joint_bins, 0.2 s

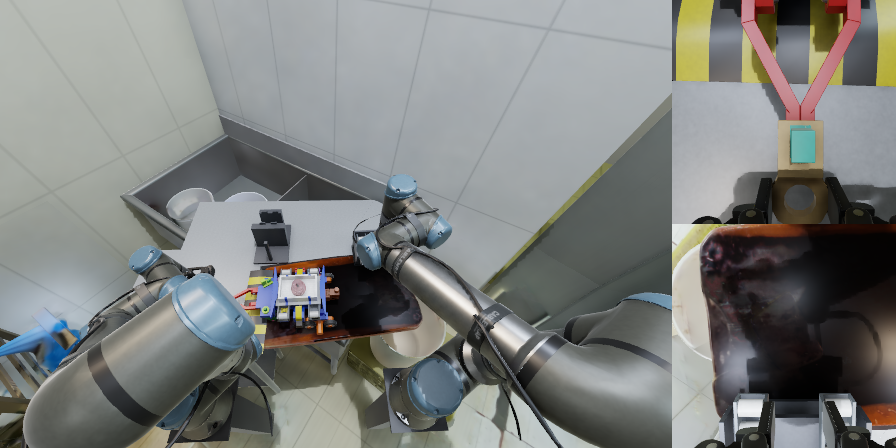R joints -61 -76 -122 -72 88 206, 391 -249 200, -1 -2 -100, -6 100 -2, 35. L joints -44 -75 -147 -57 78 133, 303 344 55, 2 -27 -96, -100 -5 -1, 38. Camera -92 -51 951, 63 -4 -77, -4 -100 2

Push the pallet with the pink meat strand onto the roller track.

128 128 128 128 128 128 101 137 122 133 127 130 139 0
